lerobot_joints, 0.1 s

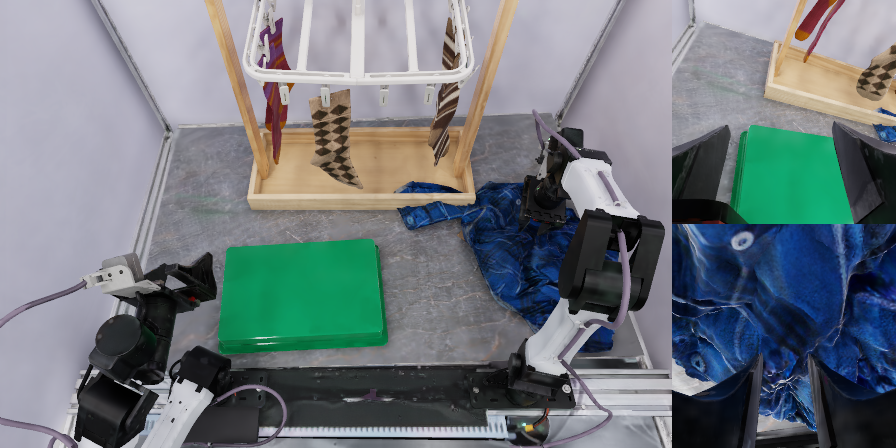R joints -14 102 77 -52 0 2, 334 -376 91, 22 -5 -98, -24 -97 -1, 35. L joints -22 3 42 -42 -25 -20, 153 309 295, 100 4 -5, 6 -94 33, 84. Camera -172 9 960, 51 5 -86, 1 -100 -5
{"right_j1.pos": -13.5, "right_j2.pos": 102.0, "right_j3.pos": 76.8, "right_j4.pos": -52.4, "right_j5.pos": -0.1, "right_j6.pos": 1.6, "right_grip.pos": 41, "left_j1.pos": -22.5, "left_j2.pos": 2.5, "left_j3.pos": 41.6, "left_j4.pos": -42.0, "left_j5.pos": -25.0, "left_j6.pos": -20.0, "left_grip.pos": 100}

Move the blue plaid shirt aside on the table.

{"right_j1.pos": -13.3, "right_j2.pos": 102.4, "right_j3.pos": 76.0, "right_j4.pos": -52.1, "right_j5.pos": 0.4, "right_j6.pos": 1.8, "right_grip.pos": 0, "left_j1.pos": -22.5, "left_j2.pos": 2.5, "left_j3.pos": 41.6, "left_j4.pos": -42.0, "left_j5.pos": -25.0, "left_j6.pos": -20.0, "left_grip.pos": 100}
